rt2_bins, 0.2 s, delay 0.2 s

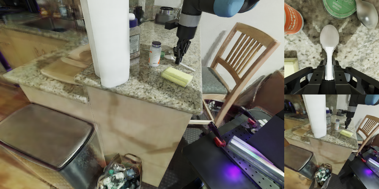R 463 165 28, 0 0 -100, 38 -93 0, 10. Camera 32 621 323, 64 -40 -66, -48 -88 6

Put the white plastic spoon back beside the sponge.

0 128 128 127 128 128 128 168
